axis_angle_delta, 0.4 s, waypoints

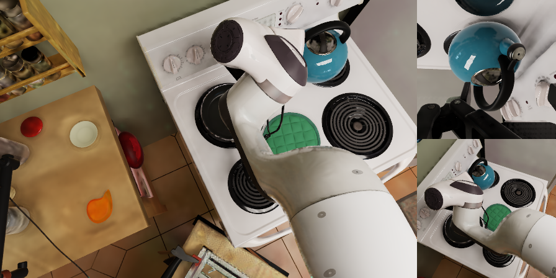R 678 344 211, 67 -24 -71, 39 92 5, 87. Camera 217 317 791, 22 14 -97, 52 -85 0

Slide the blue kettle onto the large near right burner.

position: 10.1 -3.9 2.7; rotation: 0.42 -0.40 -0.81 30.1; gripper: 8.7
